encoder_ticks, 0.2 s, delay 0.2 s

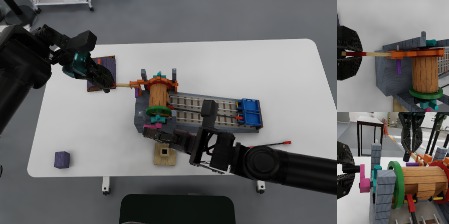R joints -54 -51 87 -126 -131 -6 -21, 361 91 176, 34 81 -47, 0 -50 -86, 13. L joints -65 45 -59 -71 10 14 -83, 542 224 172, -4 -52 -85, -100 6 0, 8. Camera 146 -4 860, 39 4 -92, 2 -100 -4
1435,1470,3041,609,552,1975,1805,13,1306,2565,1381,1235,2158,2209,1108,8

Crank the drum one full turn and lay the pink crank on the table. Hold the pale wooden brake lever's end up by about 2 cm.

1435,1470,3041,609,552,1975,1805,0,1283,2566,1362,1192,2126,2263,1103,0
